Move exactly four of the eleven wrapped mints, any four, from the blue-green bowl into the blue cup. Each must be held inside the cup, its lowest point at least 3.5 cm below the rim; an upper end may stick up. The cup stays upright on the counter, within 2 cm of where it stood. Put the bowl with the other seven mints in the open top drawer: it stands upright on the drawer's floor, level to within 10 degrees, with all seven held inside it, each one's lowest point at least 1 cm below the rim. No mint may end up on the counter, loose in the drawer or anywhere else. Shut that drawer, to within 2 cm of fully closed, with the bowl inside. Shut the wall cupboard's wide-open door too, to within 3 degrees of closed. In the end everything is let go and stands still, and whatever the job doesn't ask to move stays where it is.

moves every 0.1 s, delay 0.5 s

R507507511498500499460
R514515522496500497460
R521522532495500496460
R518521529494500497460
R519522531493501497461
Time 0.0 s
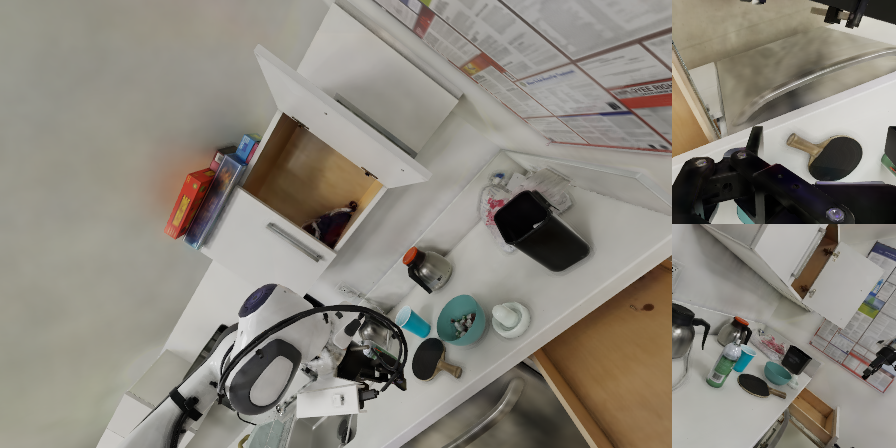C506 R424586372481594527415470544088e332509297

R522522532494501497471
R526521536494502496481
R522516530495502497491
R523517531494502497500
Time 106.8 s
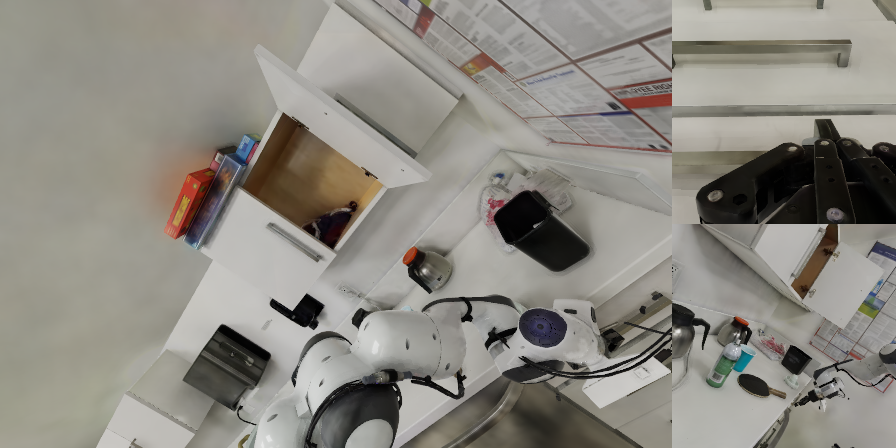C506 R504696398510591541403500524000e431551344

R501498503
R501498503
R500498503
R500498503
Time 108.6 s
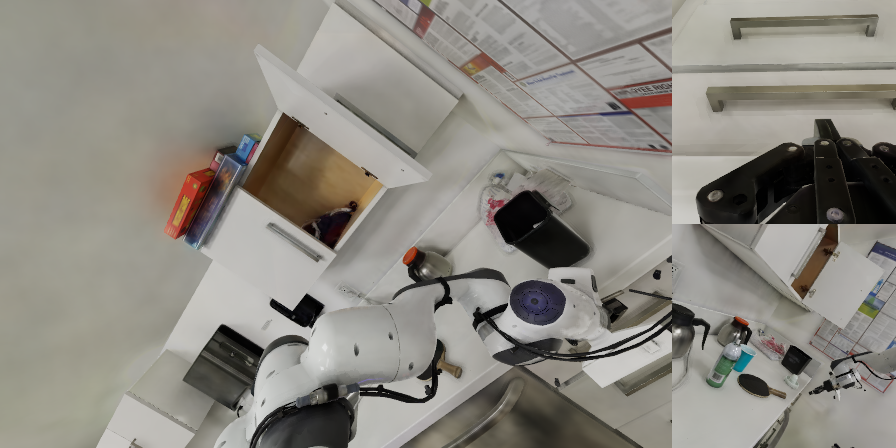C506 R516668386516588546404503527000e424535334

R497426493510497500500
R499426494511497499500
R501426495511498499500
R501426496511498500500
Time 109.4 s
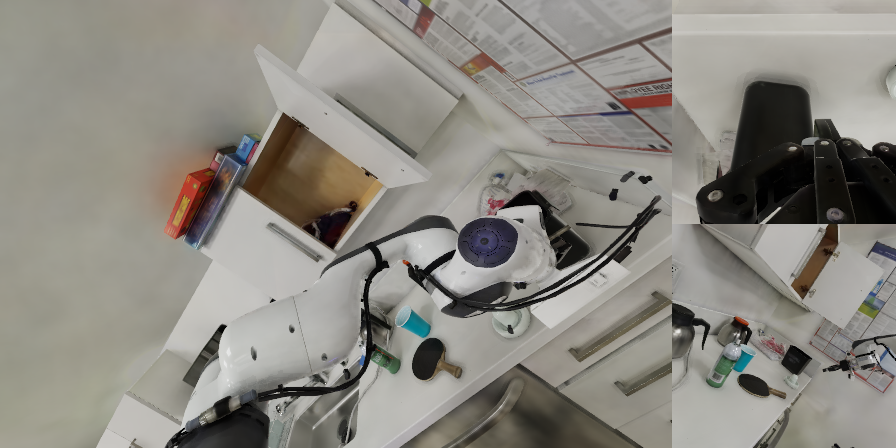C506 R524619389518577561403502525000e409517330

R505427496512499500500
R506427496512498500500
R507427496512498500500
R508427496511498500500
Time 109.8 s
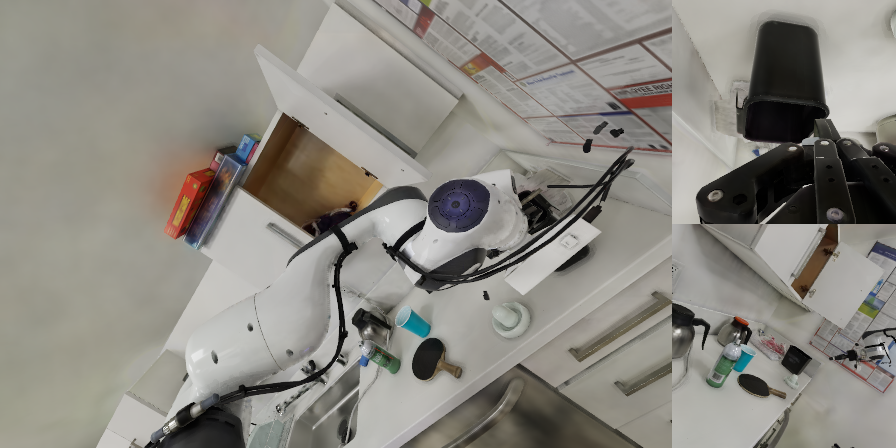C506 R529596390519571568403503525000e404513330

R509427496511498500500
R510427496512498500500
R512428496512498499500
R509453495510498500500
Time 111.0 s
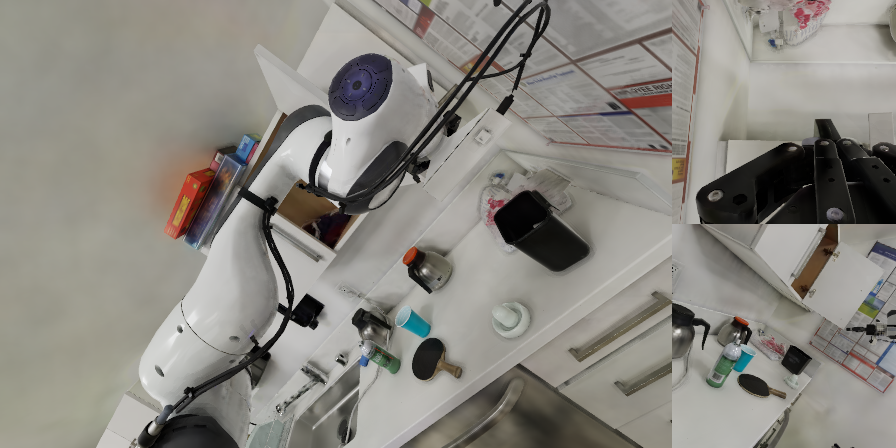C506 R539540393523552582403502526000e405513329

R498501498
hold
hold
hold
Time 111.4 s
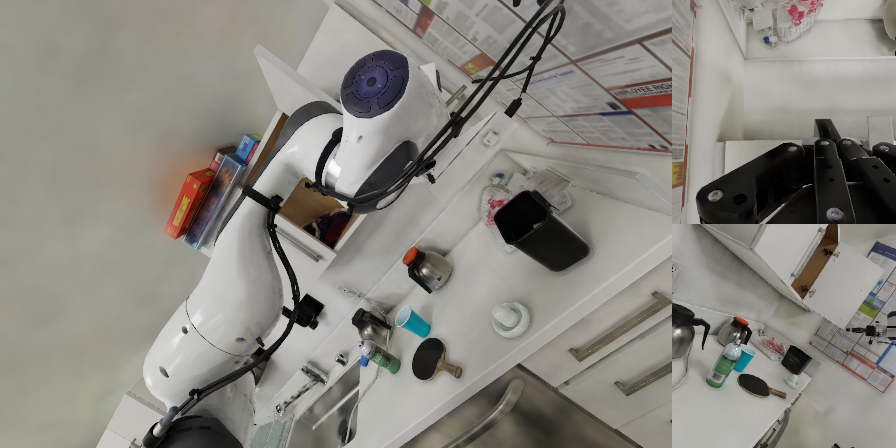C506 R539540392521550584403499525000e406514328

hold
hold
hold
hold
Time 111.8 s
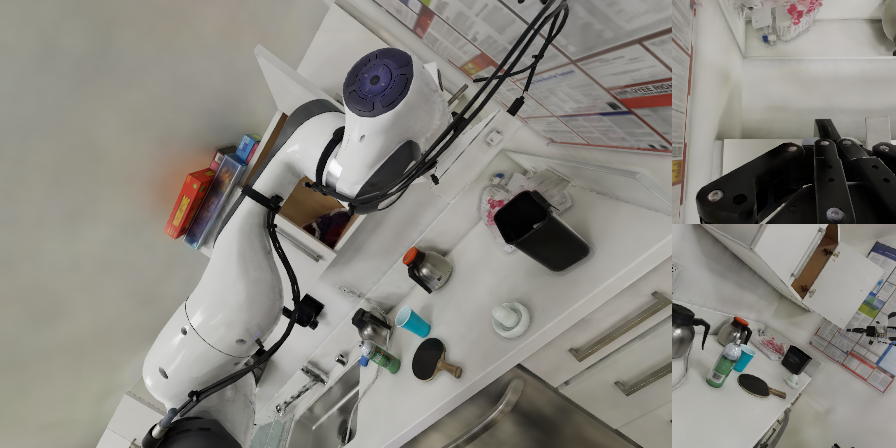C506 R539540392520550584403500524000e406515328

hold
hold
hold
hold
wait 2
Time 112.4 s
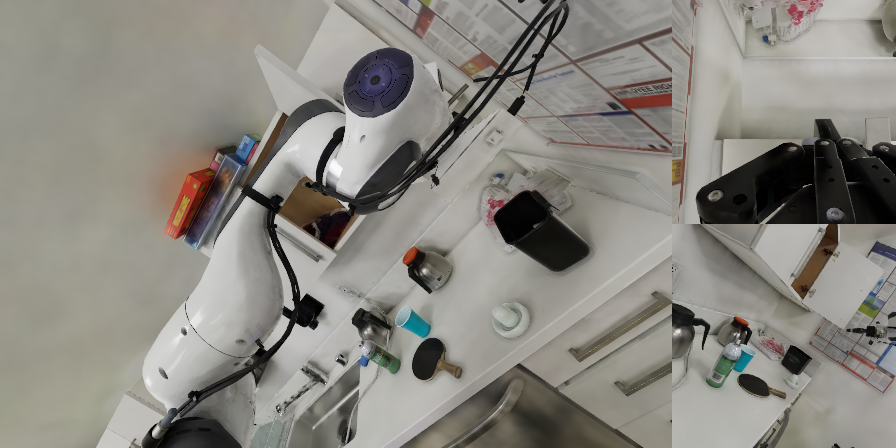C506 R539541391520550584403500523000e406515328

R497498515
R495498530
R495498533
R491499539
R486499540499503500500
R489500529499504500500
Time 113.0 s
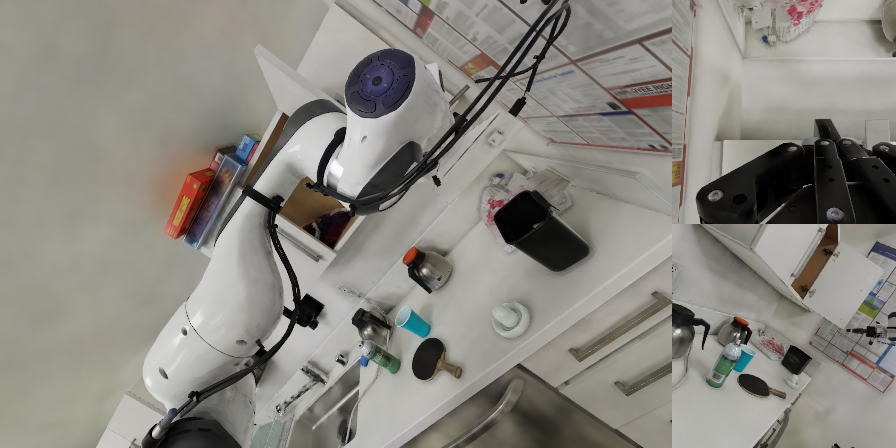C506 R539541392520550585403500523000e406514328

R478500517499504501500
R467500506499503501500
R468500505
R461499504
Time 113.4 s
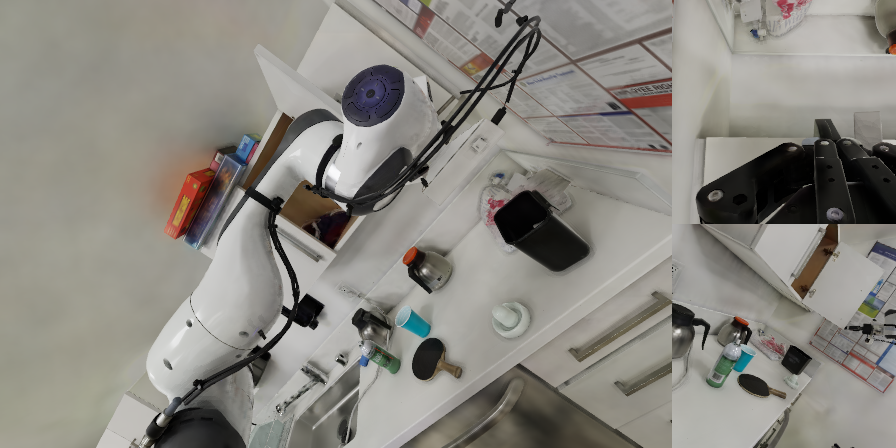C506 R535540401518549585402500521000e404513330

R455499504
R462499504
R458499506
R454499508
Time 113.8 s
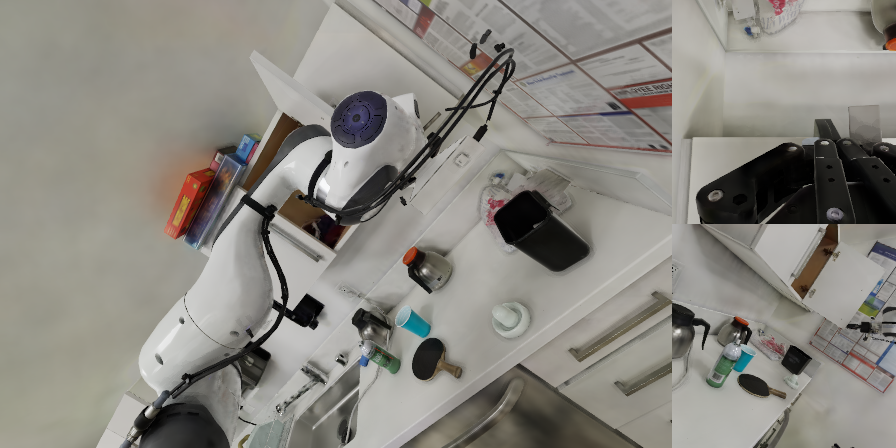C506 R531540405519549585402499522000e400510332

R454499508
R451499511
R448499513
R447499514
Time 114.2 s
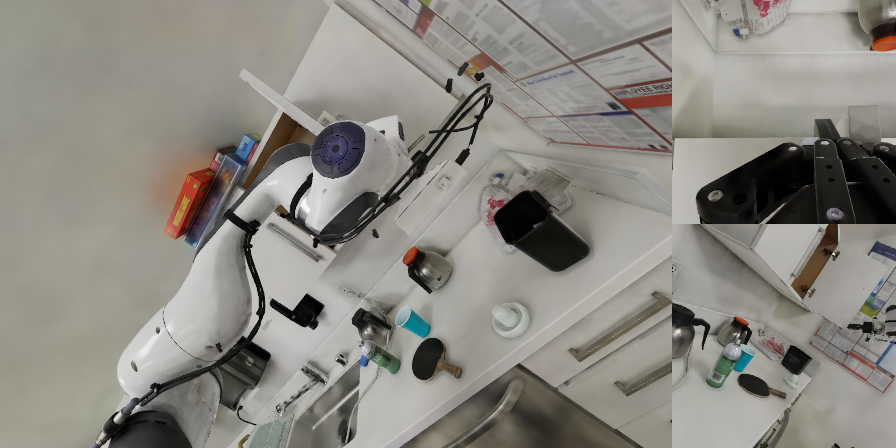C506 R519540405519549585403499522000e388503334

R447499517
R447498519
R448497519
R450496522
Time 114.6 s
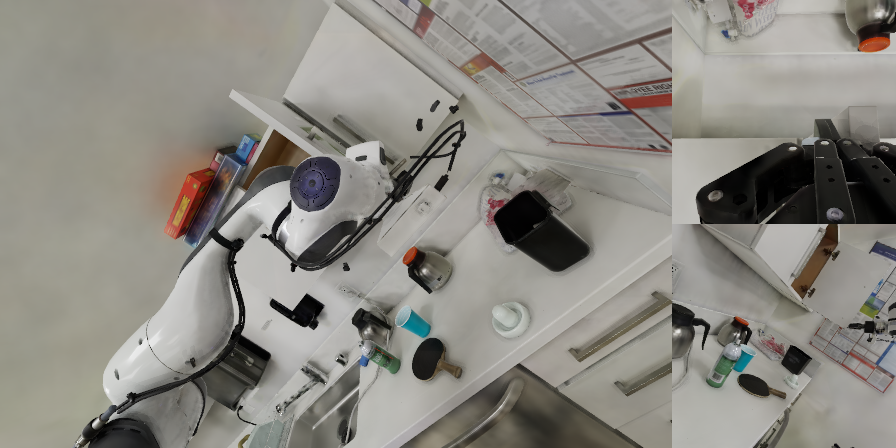C506 R507540407520549585403499523000e376499338

R452496524
R454495525
R457495528
R459494530
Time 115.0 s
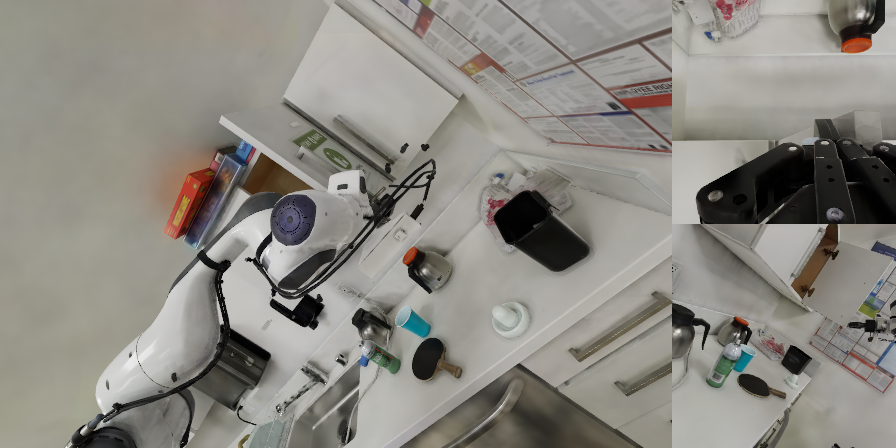C506 R493541412520550585403499523000e362497342

R462493531
R464493535499503499500
R466493538499503500500
R468493540500503500500
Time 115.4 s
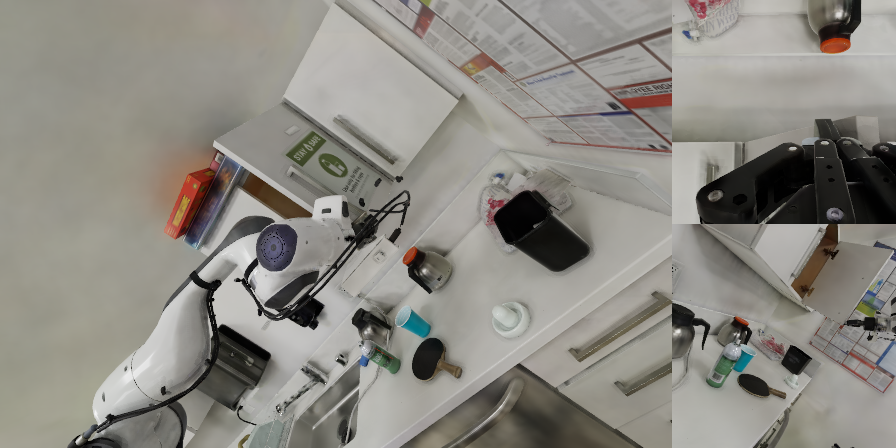C506 R479542418518550585402499522000e349497345

R470492543500503501500
R472492544500503501500
R475491543500503501500
R477491546
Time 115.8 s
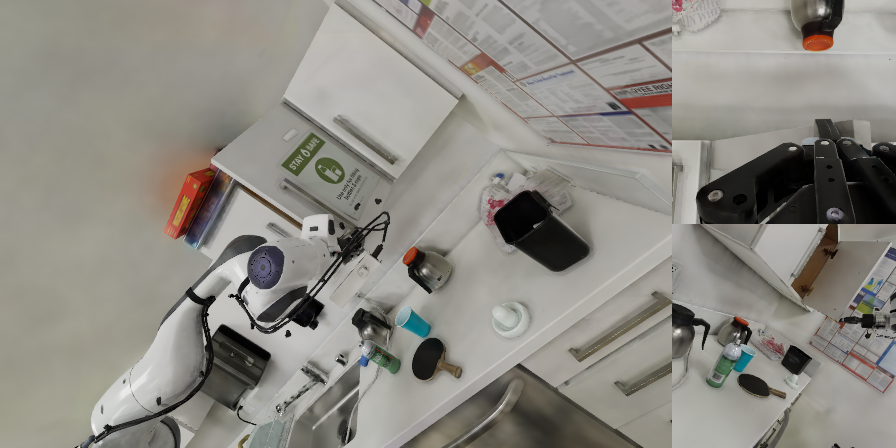C506 R469542425518550585402500521000e340498347

R479490548
R482490545
R484488547
R486486550
